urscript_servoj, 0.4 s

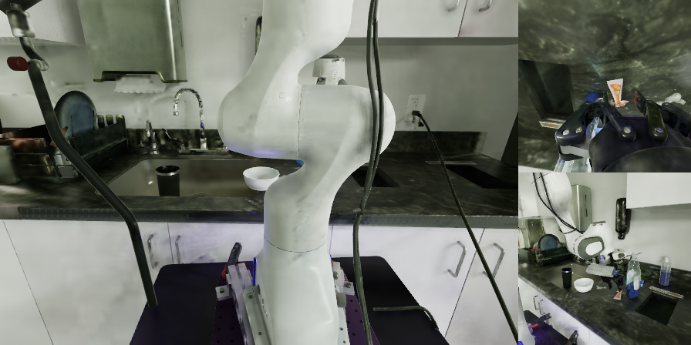R joints -15 -4 -7 -158 0 169 -22, 425 -173 63, 25 -10 -96, 4 100 -9, 54. Camera -390 86 359, 93 -6 -36, -6 -100 0
servoj([-0.2644, -0.0640, -0.1234, -2.7544, 0.0027, 2.9565, -0.3825])
rq_move(97)

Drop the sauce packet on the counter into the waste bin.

servoj([-0.2812, -0.0585, -0.1084, -2.7442, -0.0345, 2.9641, -0.3388])
